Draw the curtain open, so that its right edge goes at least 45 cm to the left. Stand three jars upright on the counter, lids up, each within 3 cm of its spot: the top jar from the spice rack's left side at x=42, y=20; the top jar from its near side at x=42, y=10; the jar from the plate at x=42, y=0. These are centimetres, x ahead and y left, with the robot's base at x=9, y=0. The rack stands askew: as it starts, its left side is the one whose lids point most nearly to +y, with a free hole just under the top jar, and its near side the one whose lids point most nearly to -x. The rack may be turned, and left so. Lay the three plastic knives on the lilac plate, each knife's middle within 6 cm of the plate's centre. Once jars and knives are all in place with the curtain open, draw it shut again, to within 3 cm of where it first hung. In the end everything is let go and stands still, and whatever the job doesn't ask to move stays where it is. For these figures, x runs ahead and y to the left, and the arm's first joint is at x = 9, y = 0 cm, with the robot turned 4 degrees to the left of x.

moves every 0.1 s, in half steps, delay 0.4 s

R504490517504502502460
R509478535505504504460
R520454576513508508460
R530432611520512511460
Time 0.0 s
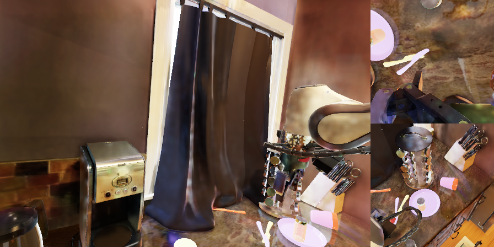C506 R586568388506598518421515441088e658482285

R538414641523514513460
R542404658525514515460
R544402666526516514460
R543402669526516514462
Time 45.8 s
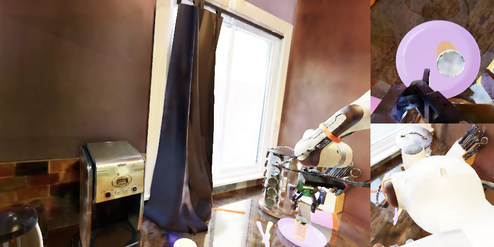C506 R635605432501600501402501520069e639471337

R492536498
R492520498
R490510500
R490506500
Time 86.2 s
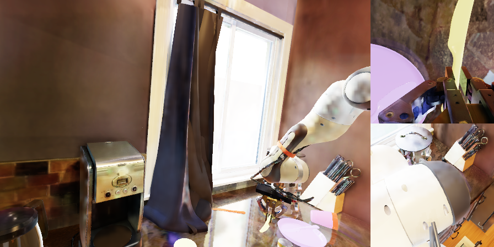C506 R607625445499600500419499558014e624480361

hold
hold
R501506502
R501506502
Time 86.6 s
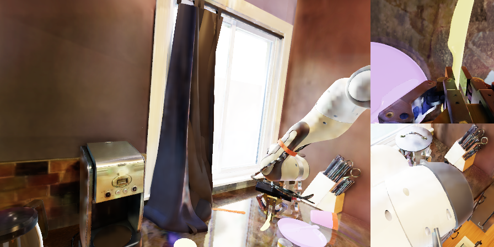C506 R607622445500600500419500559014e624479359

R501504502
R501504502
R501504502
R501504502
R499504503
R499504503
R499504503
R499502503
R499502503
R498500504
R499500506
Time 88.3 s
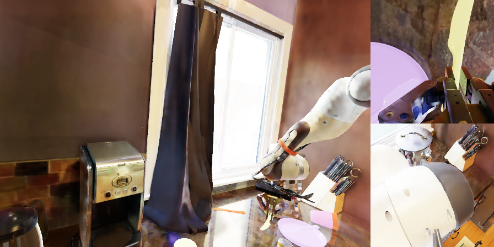C506 R609622445501600500421500561014e625478358

R605440416504566499490
R596466427504564499490
R591510460504562499490
R593546490504562499490
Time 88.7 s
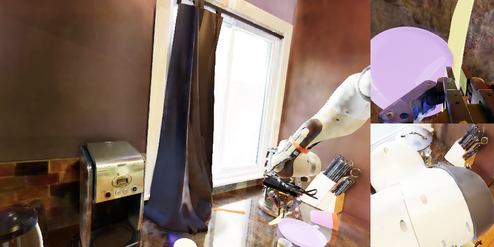C506 R627615443506600501442503582014e630476353

R572572506504548499490
R552590515503536498490
R525586512502522499490
R509574513503512501490
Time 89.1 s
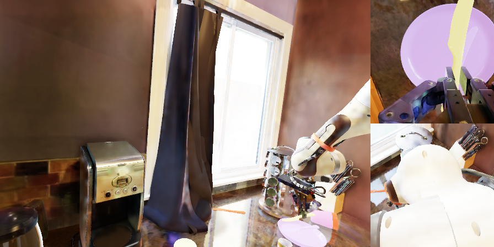C506 R642613437508600500472502596014e636473347

R500552514503508501490
R495534513
R493516512
R492506510503502505490
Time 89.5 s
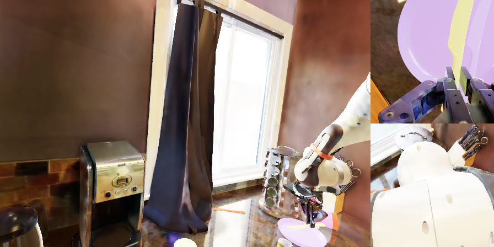C506 R650624437510600499485502599014e634476355

R493502507503502505490
R493500507503500505490
R493502505503500505490
R493502505503500505490
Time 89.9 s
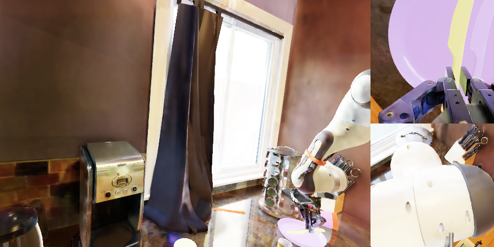C506 R650628438511599499487503599014e631479360

R495502503
hold
hold
hold
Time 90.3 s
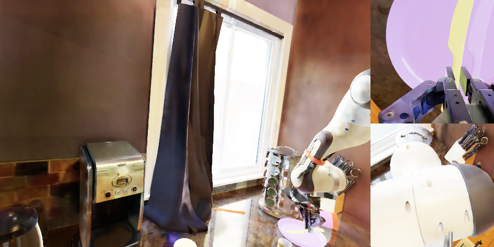C506 R649628438510600499487502599014e631479360

hold
hold
hold
R501500497500500500520
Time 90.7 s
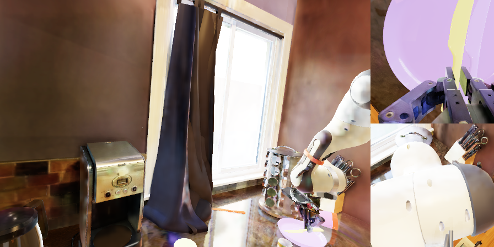C506 R649628439509600500487501599014e632479360

R501500497500500500520
R501498497500500500520
R500498500500500500511
hold
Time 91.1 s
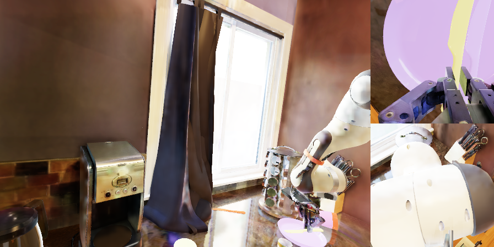C506 R649629439509600500487501599014e632479361

hold
hold
hold
hold
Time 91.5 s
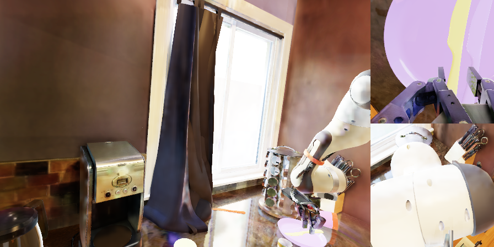C506 R649629439509600500487501599035e632479360

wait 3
R500478500
R500458500
R489438502
R481424501498502501500
R445436508497506502500
R415454517497508502500
R375478530496512501500
R347496542496514501500
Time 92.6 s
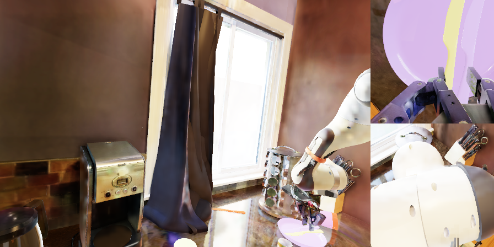C506 R648623440508600502486499599034e632477357

R331506550494516502500
R327514558494518502500
R329522566493518500500
R332524574493520500500
